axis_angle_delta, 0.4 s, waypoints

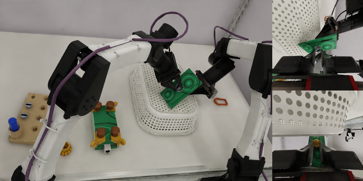R 317 -202 121, -22 68 -70, -95 -32 0, 22. L 306 -152 167, 20 -69 -70, -10 -72 69, 20. Camera -249 190 731, 66 -24 -71, -15 -97 19

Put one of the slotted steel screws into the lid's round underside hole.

right position: -0.1 0.1 0.0; rotation: 0.55 0.75 -0.36 0.6; gripper: 0.0
left gripper: 0.0
